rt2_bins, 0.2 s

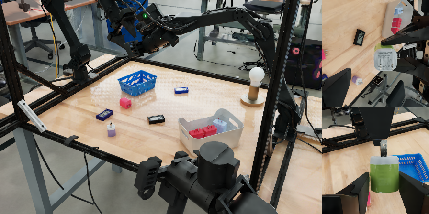R -51 101 242, 29 78 -55, 94 -34 1, 29. L -44 144 273, -25 -69 -68, -24 -63 74, 80. Camera -984 -504 647, 76 41 -50, 48 -88 0

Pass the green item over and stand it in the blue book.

0 128 128 128 128 128 128 208 128 128 128 127 128 128 0
